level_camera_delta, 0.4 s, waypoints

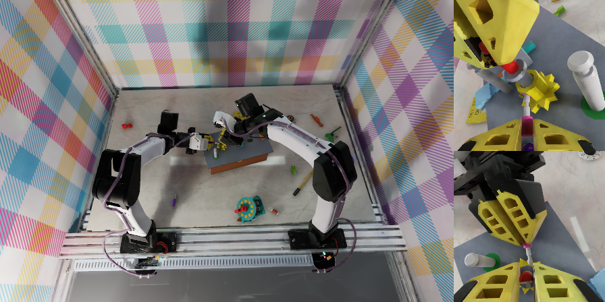R -24 785 505, -69 71 15, 21 0 98, 9. L -69 828 510, 90 41 16, -8 51 -85, 8. Camera 959, -1 87 49, 100 1 0

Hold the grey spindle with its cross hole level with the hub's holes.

R500500500500500500491 L502503495499501500492
